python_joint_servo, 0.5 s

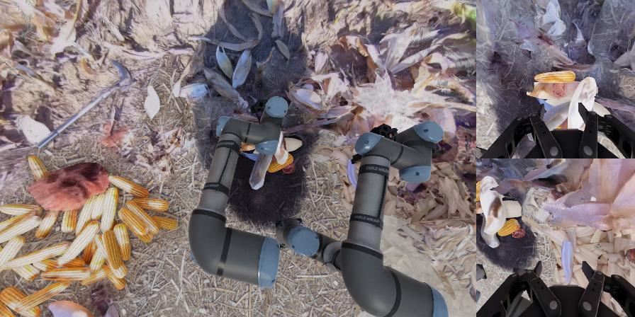R joints -117 -88 -104 -89 93 -28, 317 -504 224, -14 13 -98, 0 -99 -14, 87. L joints -108 -104 -98 -68 90 -38, 498 -95 152, 0 0 -100, 34 -94 0, 75. Camera 214 93 1144, 17 -6 -98, -8 -100 4
right.servo_j([-2.051, -1.532, -1.808, -1.559, 1.631, -0.492])
right.gripper.move(0.087)
left.servo_j([-1.894, -1.821, -1.702, -1.193, 1.568, -0.667])
left.gripper.move(0.075)

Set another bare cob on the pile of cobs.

right.gripper.move(0.088)
left.servo_j([-1.858, -1.834, -1.713, -1.178, 1.550, -0.314])
left.gripper.move(0.076)
